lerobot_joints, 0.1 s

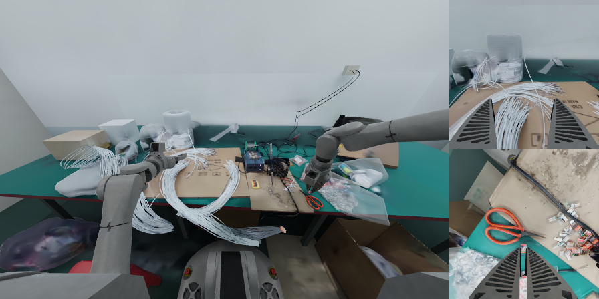R joints 52 -64 -151 -99 -9 3 56, 366 -442 34, 15 -19 -97, 79 61 0, 9. L joints 72 6 -13 -135 -4 64 -10, 499 318 181, 94 1 -35, 1 -100 0, 118. Base. Camera -119 23 573, 86 1 -50, 0 -100 -1
{"right_j1.pos": 52.2, "right_j2.pos": -64.2, "right_j3.pos": -150.7, "right_j4.pos": -99.2, "right_j5.pos": -8.6, "right_j6.pos": 3.1, "right_j7.pos": 55.6, "right_grip.pos": 8, "left_j1.pos": 72.4, "left_j2.pos": 6.1, "left_j3.pos": -13.0, "left_j4.pos": -135.3, "left_j5.pos": -4.0, "left_j6.pos": 63.9, "left_j7.pos": -10.2, "left_grip.pos": 99, "forward.pos": 0.0, "left.pos": 0.0, "turn_left.pos": 0.0}

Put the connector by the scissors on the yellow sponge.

{"right_j1.pos": 54.3, "right_j2.pos": -65.0, "right_j3.pos": -150.9, "right_j4.pos": -100.7, "right_j5.pos": -8.6, "right_j6.pos": 3.1, "right_j7.pos": 57.0, "right_grip.pos": 2, "left_j1.pos": 72.4, "left_j2.pos": 6.1, "left_j3.pos": -13.0, "left_j4.pos": -135.3, "left_j5.pos": -4.0, "left_j6.pos": 63.9, "left_j7.pos": -10.2, "left_grip.pos": 99, "forward.pos": 0.0, "left.pos": 0.0, "turn_left.pos": 0.0}
